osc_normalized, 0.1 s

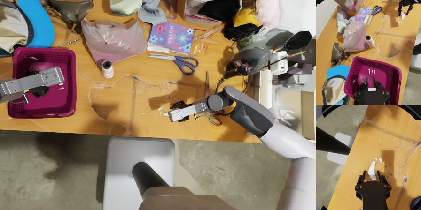R 351 -53 17, -12 35 -93, 94 34 0, 44. L 413 447 148, 39 -26 -88, -88 -39 -28, 18. Camera 262 210 862, 14 -21 -97, 6 -97 22

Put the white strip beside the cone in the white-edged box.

[-0.001, -0.001, -0.006, -0.008, 0.005, 0.001, 0.10, 0.000, 0.000, 0.000, 0.000, 0.000, 0.000, 0.49]
